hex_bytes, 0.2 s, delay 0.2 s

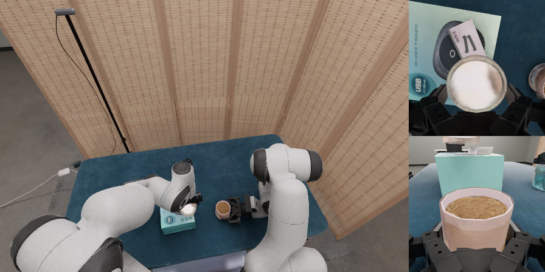R 90 1086 455, -97 25 5, 5 0 100, 75. L -85 965 421, 1 100 -3, 94 0 34, 80. Camera 1106, 0 73 68, 100 1 0

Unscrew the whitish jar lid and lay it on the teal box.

80080080080080080095C8296EA8297F980A7F9860
